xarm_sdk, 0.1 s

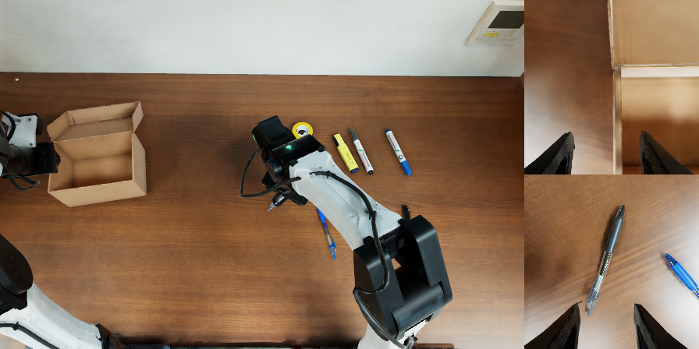R 363 -97 92, 24 -9 -97, -49 -87 -4, 39. L 416 464 105, 43 9 -90, 20 -98 0, 46. Camera 44 -31 835, 43 0 -90, 1 -100 1
right.set_servo_cartesian([362.6, -97.0, 91.8, -177.8, -14.8, -29.8])
right.set_gripper_position(350)
left.set_servo_cartesian([415.6, 464.1, 104.7, -179.9, -26.0, 11.2])
left.set_gripper_position(410)

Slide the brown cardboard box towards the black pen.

right.set_servo_cartesian([371.5, -95.5, 80.8, -178.5, -13.6, -39.8])
right.set_gripper_position(348)
left.set_servo_cartesian([416.0, 458.8, 89.5, -180.5, -25.0, 11.4])
left.set_gripper_position(407)
